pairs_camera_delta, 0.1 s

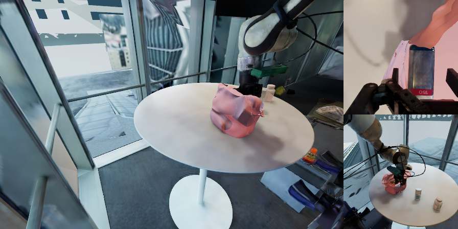R 337 -29 624, 11 94 33, -94 21 -28, 71. Camera 382, -4 -86 -51

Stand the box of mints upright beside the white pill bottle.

position x=-2 y=+20 z=+13 rotation rx=-5.5 ry=+1.2 rz=-0.9 grip=-1
